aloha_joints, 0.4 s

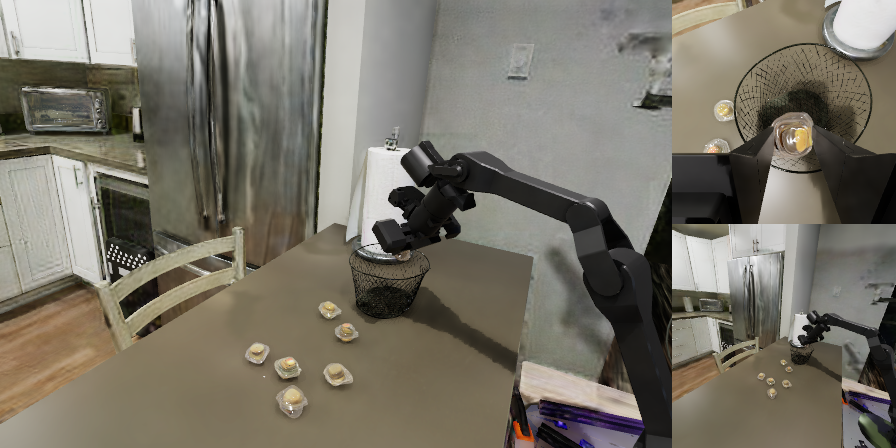R joints -22 121 127 -63 6 6, 481 -208 161, 48 -30 -82, -50 -87 2, 32. Camera 249 542 496, 43 -83 -35, -88 -48 6
[-0.377, 2.104, 2.223, -1.095, 0.097, 0.108, 0.37]

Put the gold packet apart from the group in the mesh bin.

[-0.456, 2.175, 2.302, -1.082, 0.014, 0.025, 0.33]
